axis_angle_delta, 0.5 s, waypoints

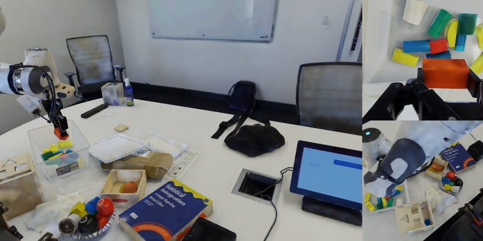R 585 333 162, 6 11 -99, 28 95 12, 59. Camera 38 -536 631, 79 43 -44, 46 -89 -3

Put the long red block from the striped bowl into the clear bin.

position: 6.3 8.3 -10.0; rotation: 0.07 0.15 -0.99 10.5; gripper: 1.8
